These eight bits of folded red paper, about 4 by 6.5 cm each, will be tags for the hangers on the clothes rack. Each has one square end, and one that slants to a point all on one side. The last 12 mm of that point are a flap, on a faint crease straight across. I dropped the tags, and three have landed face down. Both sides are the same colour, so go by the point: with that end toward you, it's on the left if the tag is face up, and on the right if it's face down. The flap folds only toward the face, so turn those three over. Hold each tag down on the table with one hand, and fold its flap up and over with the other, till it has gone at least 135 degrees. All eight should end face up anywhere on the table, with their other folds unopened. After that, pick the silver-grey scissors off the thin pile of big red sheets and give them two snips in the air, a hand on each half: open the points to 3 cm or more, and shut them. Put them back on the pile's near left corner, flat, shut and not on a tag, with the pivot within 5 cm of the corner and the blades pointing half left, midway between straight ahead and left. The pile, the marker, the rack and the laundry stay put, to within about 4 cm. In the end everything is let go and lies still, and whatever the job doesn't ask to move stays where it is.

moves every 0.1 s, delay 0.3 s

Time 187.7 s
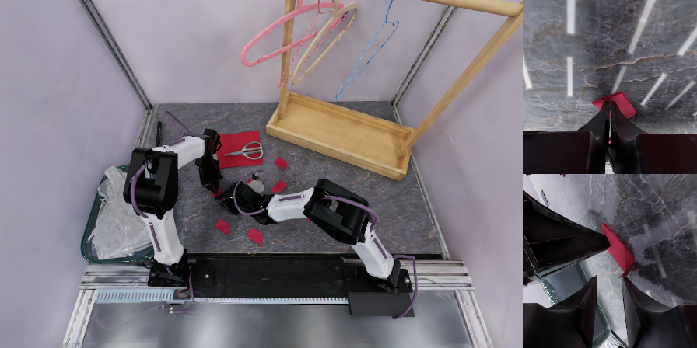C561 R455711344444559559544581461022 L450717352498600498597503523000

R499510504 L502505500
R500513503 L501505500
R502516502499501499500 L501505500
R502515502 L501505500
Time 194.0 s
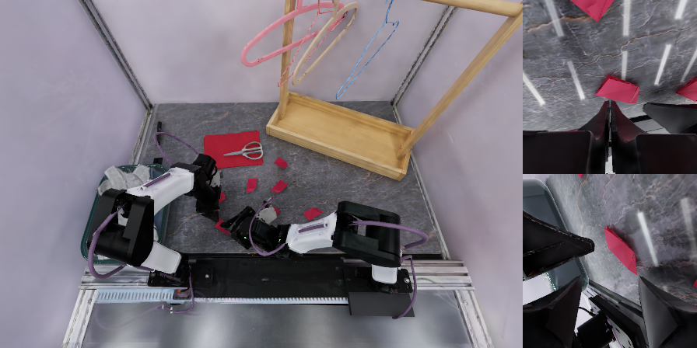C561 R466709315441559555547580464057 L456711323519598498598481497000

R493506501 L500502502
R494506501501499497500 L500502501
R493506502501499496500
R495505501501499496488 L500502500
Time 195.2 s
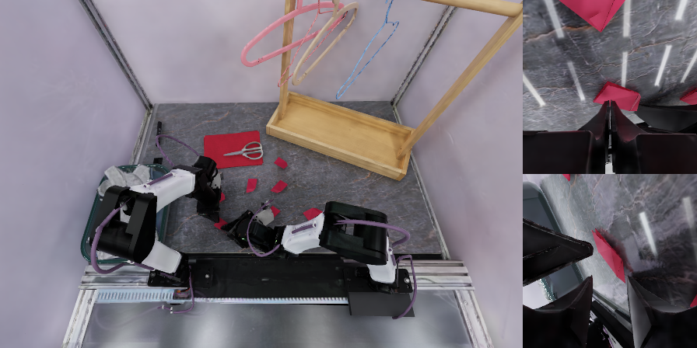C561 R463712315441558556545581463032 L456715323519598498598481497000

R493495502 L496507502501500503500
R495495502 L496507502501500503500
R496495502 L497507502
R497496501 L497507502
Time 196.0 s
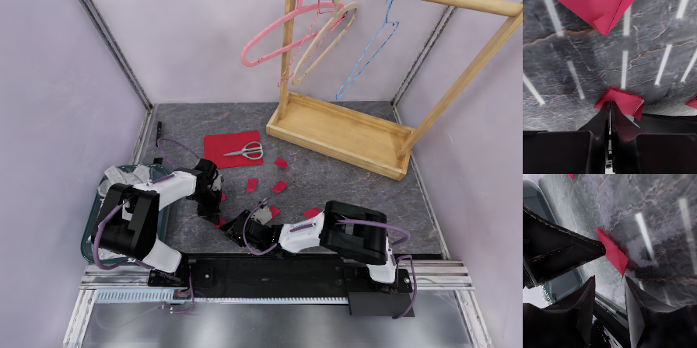C561 R462712316442560555547580463028 L456717322519598497598481497000

L497506502
L497506502
L497506502
L497506502
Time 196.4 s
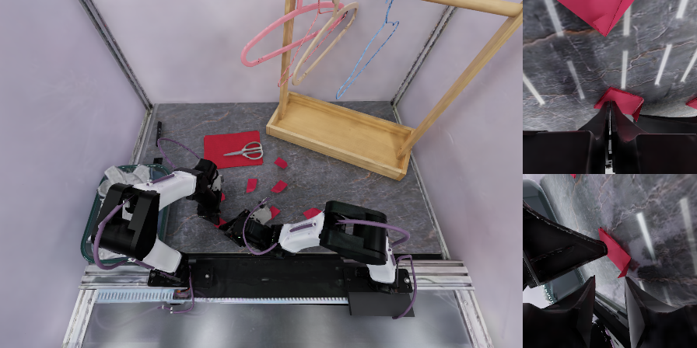C561 R462711316442559555547580464028 L456717322519598497598481497000

L497506502
R502501500 L497506502
R502502500 L497506502
R502502500 L497506502
R502502501 L497506502
R501503502500500500494 L497506502
R499503502500500500494 L497506502
R498505501500500500492 L497506502
R496505501 L497506502
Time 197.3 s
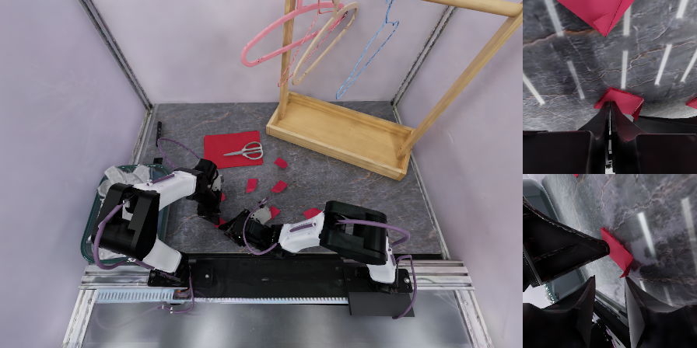C561 R461711316441559556546581464027 L456717322519598497598481497000

R496507502500500500495 L497506502
R495508502 L497506502
R496509502 L497506502
R496510502 L497506502
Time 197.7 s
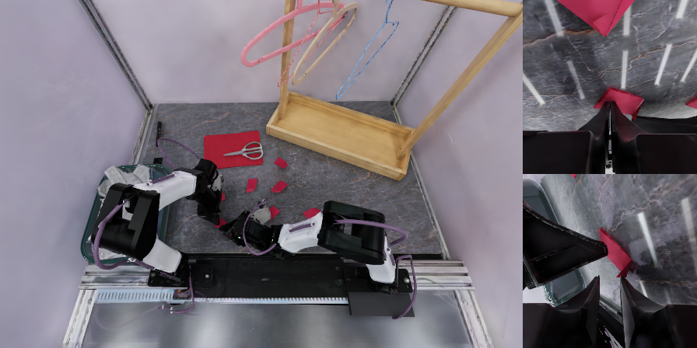C561 R461712316441558556546581464019 L456717322519598497598481497000

R499513501499499498500 L497506502
R500515500499499497500 L497506502
R500515501499499497500 L497506502
R500515501499499497500 L497506502
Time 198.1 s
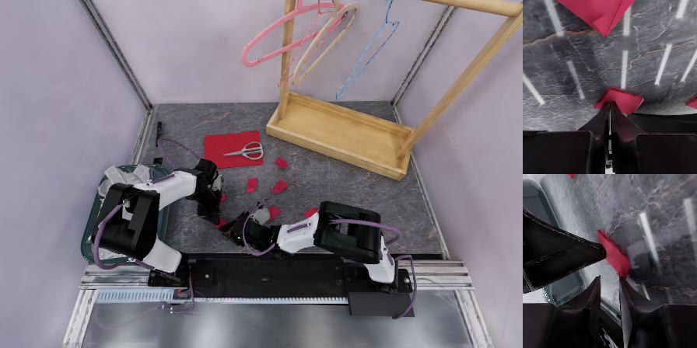C561 R460713316440558556546582464017 L456717322519598497598481497000

R500515501499500497500 L497506502
R500514501 L497506502
R496498502499500500500 L497506502
R493482503500500503500 L497506502
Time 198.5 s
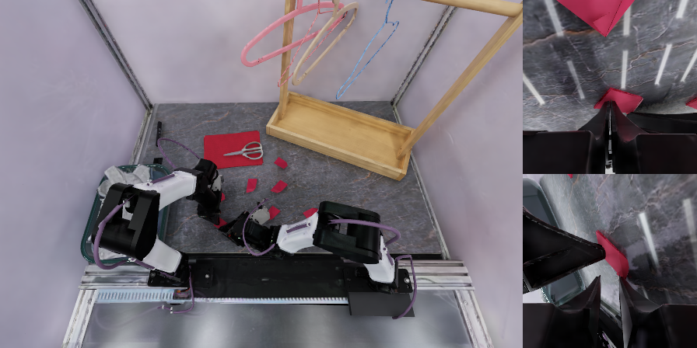C561 R460713316440558556546582465017 L456717322519598497598481497000

R494477503 L504490505502499498500
R496472502500500501500 L511475508503499494500
R498476501499500500500 L506471506502499497500
R501480500499500498500 L501469504502500500500
R501486500 L499473504
R501491500 L498481501
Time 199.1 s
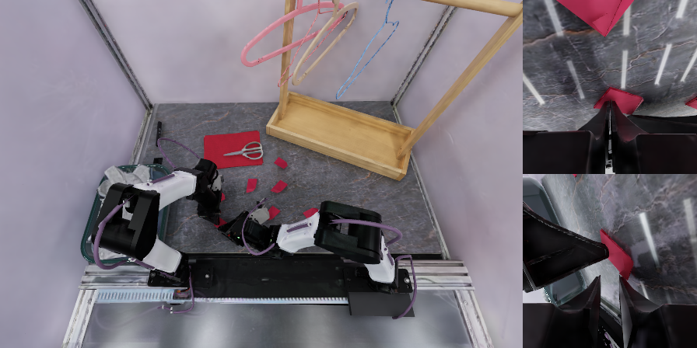C561 R460712316440558556546582465017 L456716322519598497598481497000

R500491501 L499486501
R498488501 L499487503
R497487501 L500487505
R497487501 L500487505503499501500
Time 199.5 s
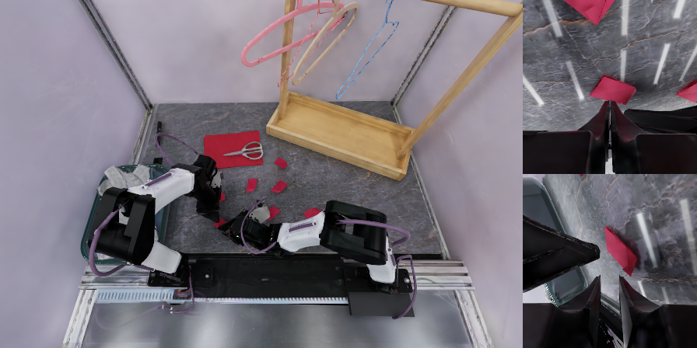C561 R460710316441559555548580465017 L456712322520598497598480497000

R497487502 L500489506503499501500
R498490501 L500492504
R500495501 L500497501
hold
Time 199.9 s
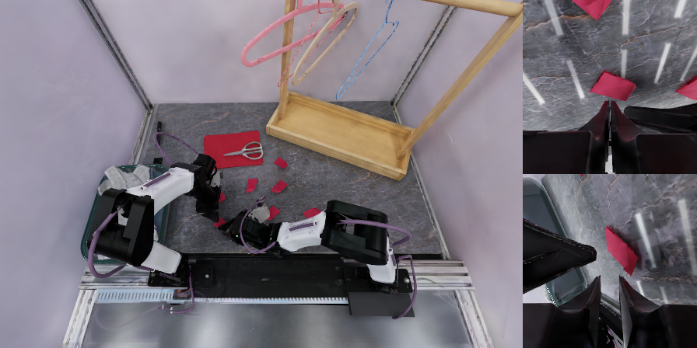C561 R460709316442559555548580465017 L456711323519598498598481497000

R501503500
R501502499
R500502499
R500502499
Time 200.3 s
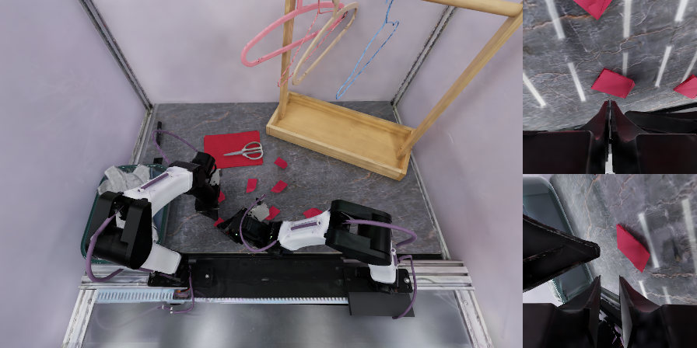C561 R460707317441559556547581465017 L456709323518598499598482497000

hold
R500502499
R500502499
R500502499
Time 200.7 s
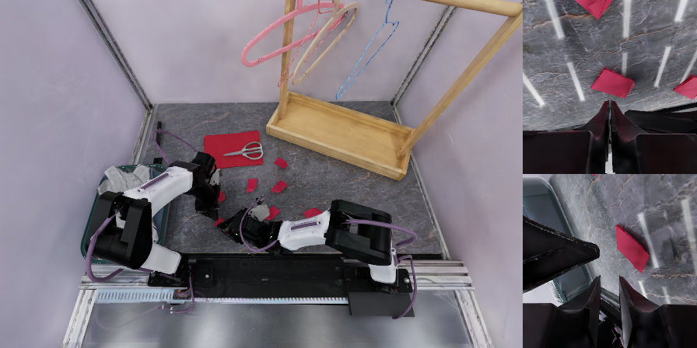C561 R460707317441559556547581465017 L456709323518598499598482498000

R500502499
R520496491499499501505 L508495498501505497500
R539489484499498501505 L515489498502509495500
R566483474500497501520 L533484495503520490500
R576474469501497502517 L550480494505529485500
R570476470501496503528 L565484487506538482500
R563486473501496502517 L572491481505543481500
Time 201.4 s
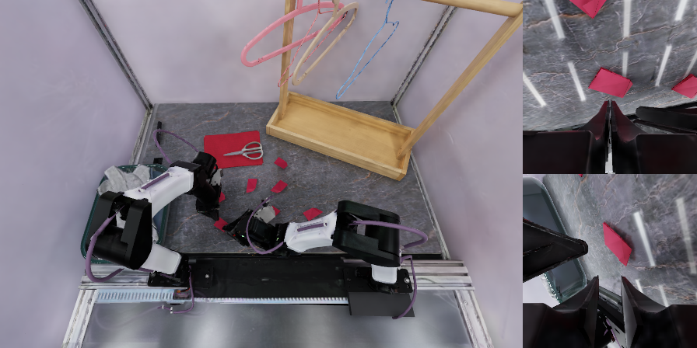C561 R468707314442561554549579464024 L457708323519598499598481495000

R543504478500495499515 L567502479504541482500
R531520482499495496505 L560511480503537484500
R514528490499495494500 L539515489502524488500
R505527494500496495500 L524515497502515491500
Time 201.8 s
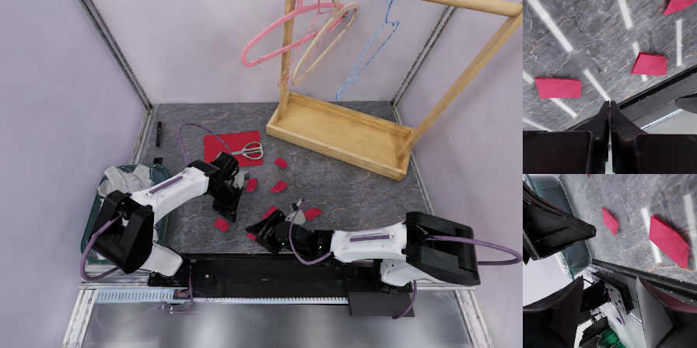C561 R487696308438556555544583466053 L472704320529596496589471465000

R498521498501497498500 L513512503502507493500
R498518499 L508511503501505495500
R499512500 L505510500500504496500
R501508499 L503509497499504497500
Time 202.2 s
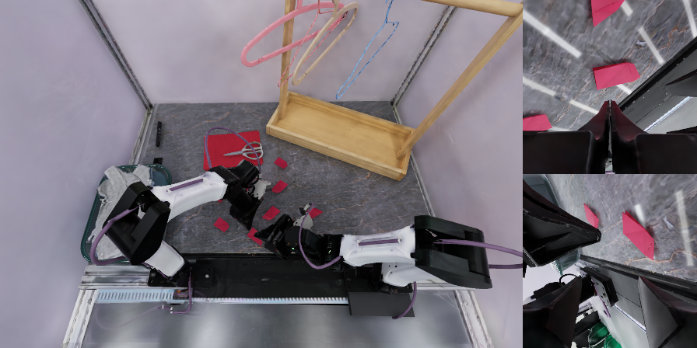C561 R494701304438558552547581466057 L486707314536593487572464441000

R502507498 L502508496499503498500
R503508498 L501508495498503498500
R504509498 L501508495498503498500
R505510498500499497500 L500508495498503498500
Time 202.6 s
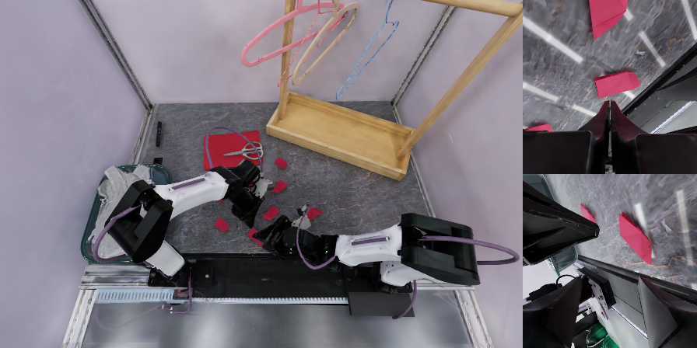C561 R493703304437558552547582467057 L487708316538592489571464439000

R504509497500499497500 L500507495498503499500
R502506498 L500504496
R501503499
hold
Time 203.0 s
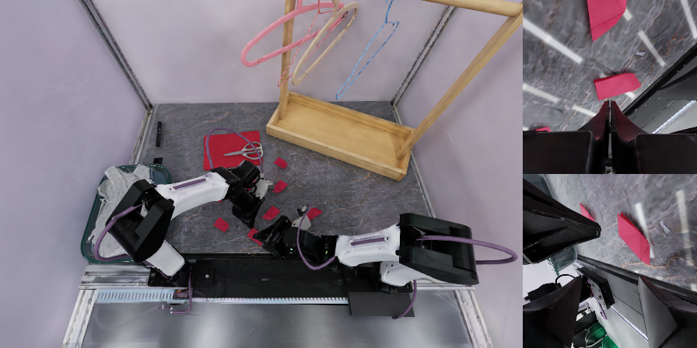C561 R493704304437558552548582467057 L487709316539591488570463439000

hold
hold
hold
R499505500 L499502500
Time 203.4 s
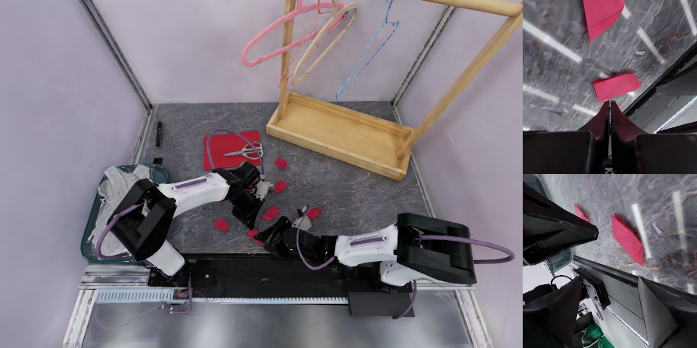C561 R494705304437559551549581467057 L488710315539591487568462438000

R499510499 L499505499
R498515500 L499506499
R498516500 L500506500
R495510502 L500505501
R492506503 L501504502
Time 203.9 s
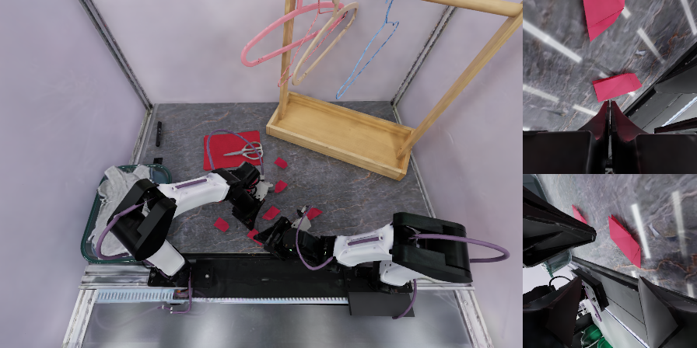C561 R494707304438559551550580467057 L487711315539591486568461438000

R494506504 L500503501
R495506504 L500503501
R496506503 L500503501
R495506503499499497500 L500503501
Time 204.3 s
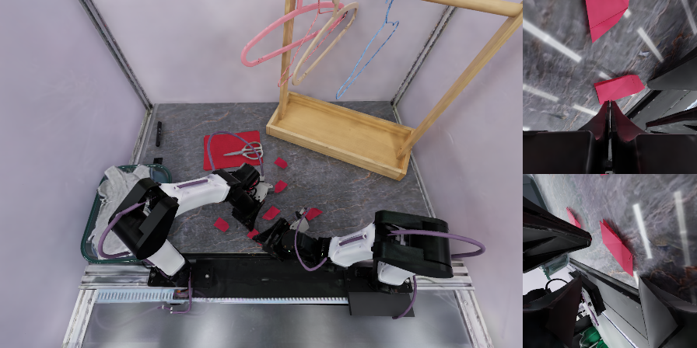C561 R492710304436557552547582467057 L487712315539591486568461438000

R496505503499499497488 L500502501
R497505502499499497488 L500502501
R498503501499500497480 L500503501
R496499501499500498488 L500505500
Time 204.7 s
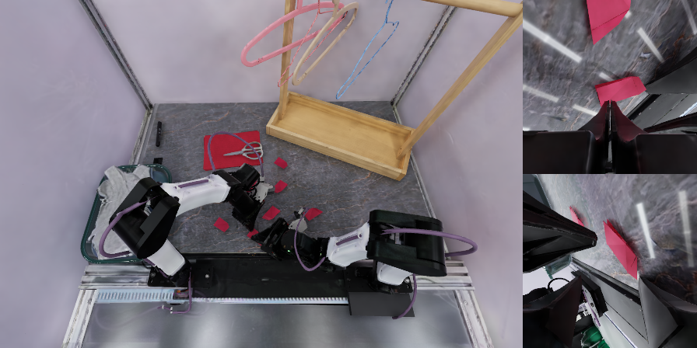C561 R491710305435556552546583468056 L487713315539591486568461438000

R496499501499500498487 L500509500
R495497502500500499494 L500511500
R494496503500500500494 L498514501501499501500
R493495503 L495515501501499503500
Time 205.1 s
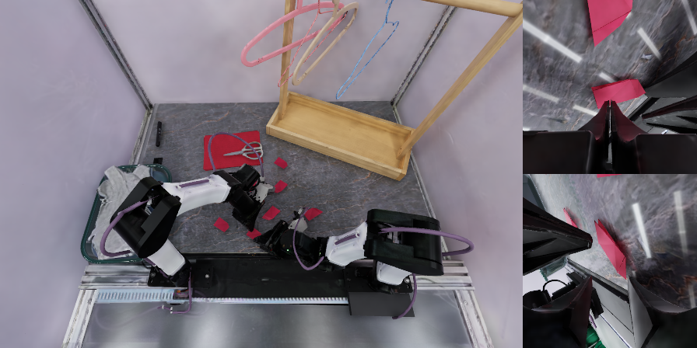C561 R492712305437558551549581468034 L487714315539591486568461438000

R493495503 L496510502
R494495503 L496508502
R494494503 L496508502
R494493503 L496508502
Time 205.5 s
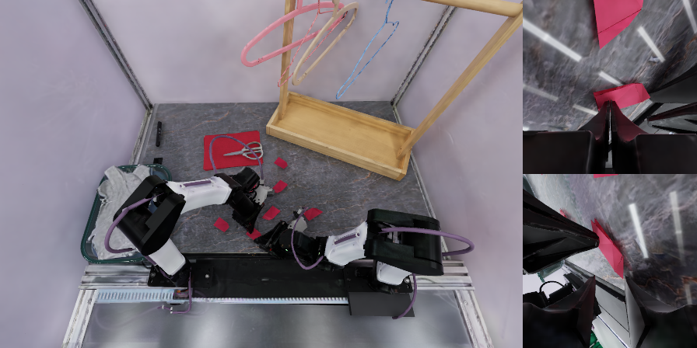C561 R491713305438560551550580468028 L487717314539591486568461438000

R495493503501500503500 L496508502
R495493503501501503500 L496508502
R495493503501501503500 L496508502
R495493503501501503500 L496508502
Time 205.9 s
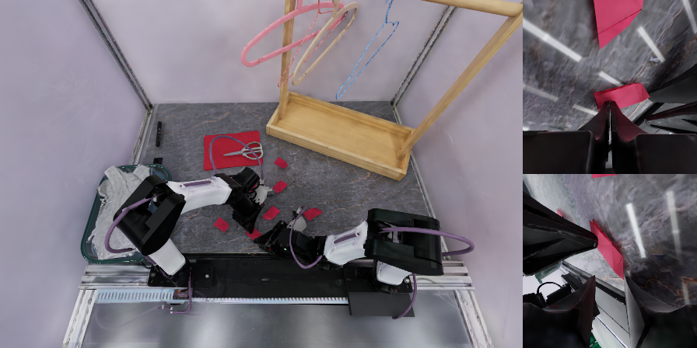C561 R491713305438561550552579467028 L487717314539591486568461438000

R495493503501501503500 L496508502
R495493503501501503500 L496508502
R495493502501501503500 L496508502
R495494502501501503500 L496508502
R495494502501501503500 L496508502
R495494502501501503500 L496508502
R496494502501501503500 L496508502
R495495502501501503500 L496508502
R495496501501501503500 L496508502
R495496502501501503500 L496508502
R494495503501501503500 L496508502
R495495505501501503492 L496508502
R494494504501501503492 L496508502
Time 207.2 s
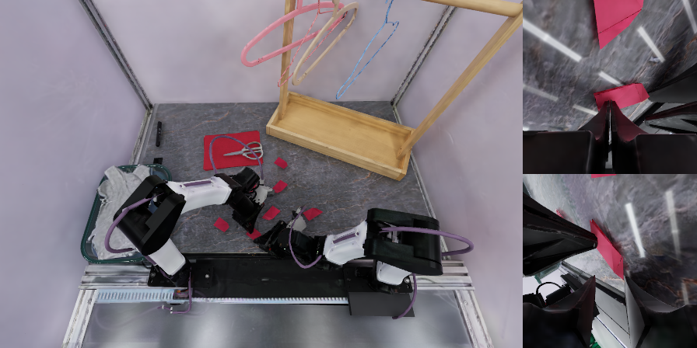C561 R491713305439561550552579467028 L487717314539591486568461438000

R493493505501501503489 L496508502
R491491505501501504494 L496508502
R489491506501501504494 L496508502
R488490508502501505500 L496508502
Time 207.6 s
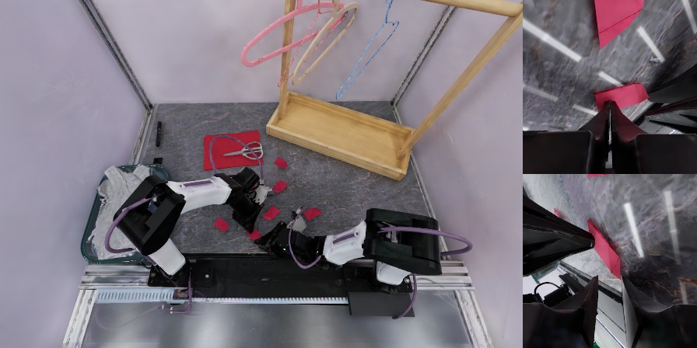C561 R491714304439562550553578467021 L487717314539591486568461438000

R487491509502501505500 L496508502
R486493510502501505500 L497508502
R486495510502502505500 L497508502
R500500500500500500500 L500500500500500500500
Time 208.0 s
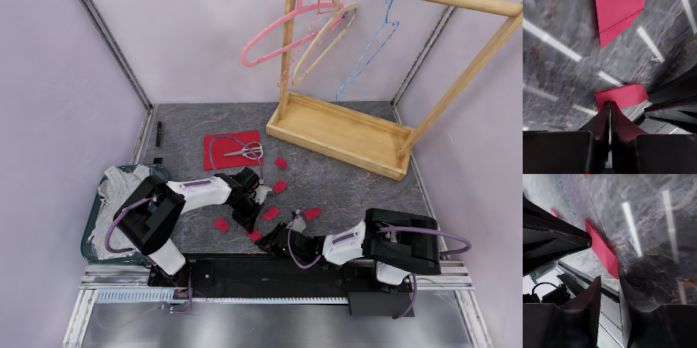C561 R491715304439562549554578467016 L487717314539591486569461438000

R500500500
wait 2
R504498498
R507495496
R510488494
R513481492
R513478491 L500489500
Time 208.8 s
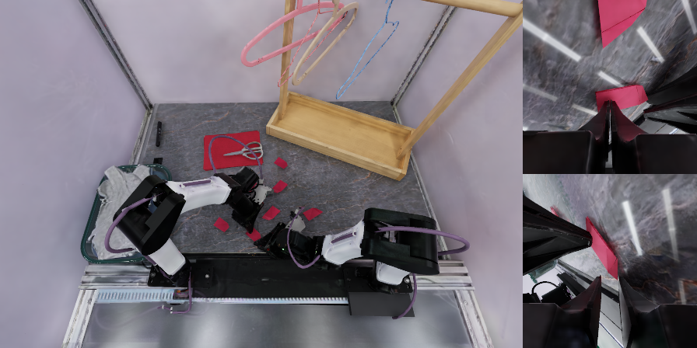C561 R491715304439562549554578468016 L486717314539591486569461439000

R515485489498499498500 L500479500
R523513487496497489500 L500475500
R530537486494497482500 L501472501
R531547485494497480500 L503474503
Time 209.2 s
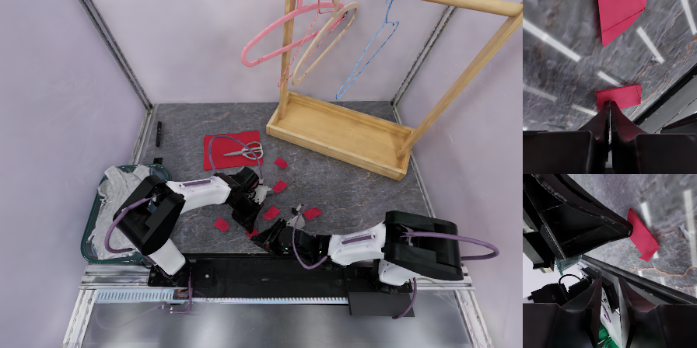C561 R487700305433552553542586470015 L486717314539591486569461439000

R530545486494497481500 L504478504503500498500
R529543486494497481500 L503482504503500498500
R529543486494497481500 L503484504
R528542486494497482500 L504485505503500498500
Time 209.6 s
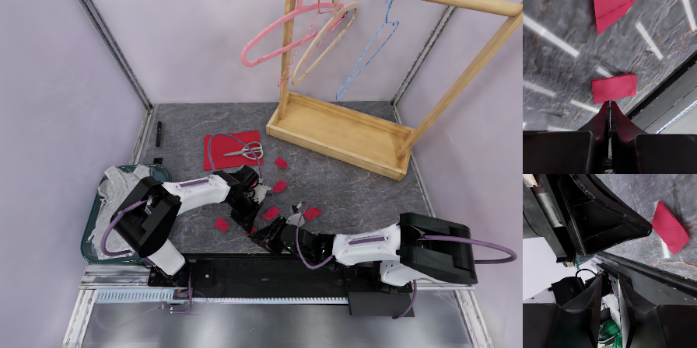C561 R487696305431549553539587471015 L485714313537591484570461440000

R525537487495497485500 L504485505503500498500
R520529489496497488500 L504486505503500498500
R513519492497498491500 L503491504
R507510496498499495500 L501497501
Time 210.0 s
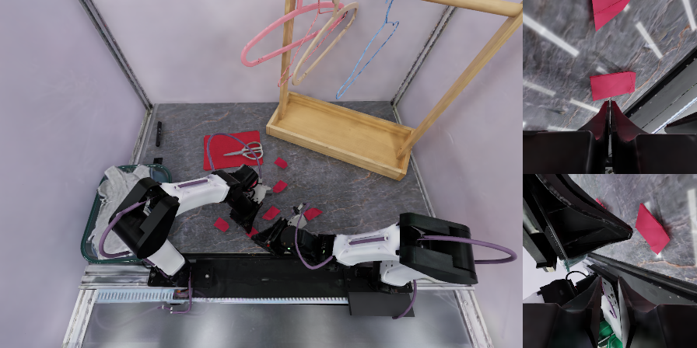C561 R490701304434555552545584469015 L485712313537591484570461440000

R504505498499499497500
hold
hold
hold
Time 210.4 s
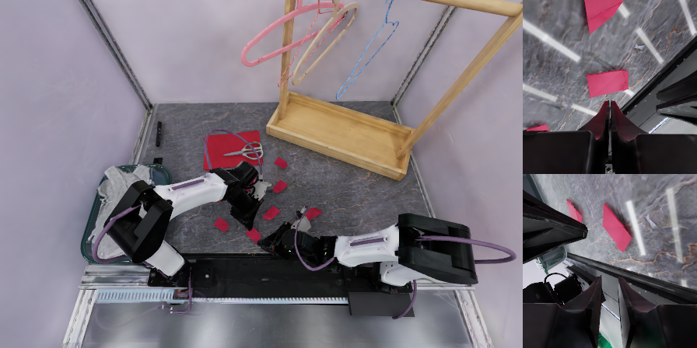C561 R494706302438561549552579467015 L486709314539591486569461439000

R499499502
R499499502
R499499502
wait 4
R512494511500504498485 L496496505505503501514
R525490521498508496485 L492490509510506501507
R540487532496513492493 L489484514520513501510
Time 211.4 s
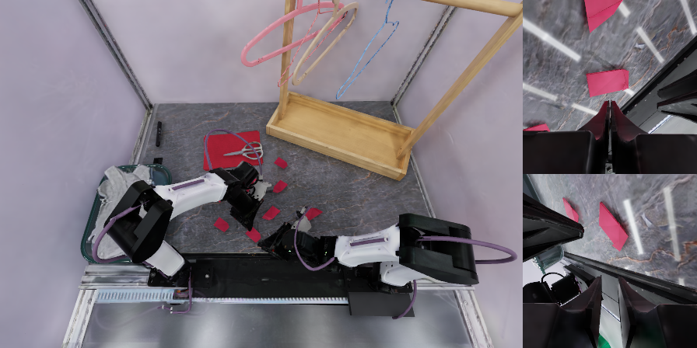C561 R494707301438563548553578467015 L486709314539591486569461439000

R550489536493515488500 L487476517528519501500
R555497533488515483500 L488472519538527503514
R555500530484514480500 L487474519542532506510
R548500527481513480500 L487482517546536510518
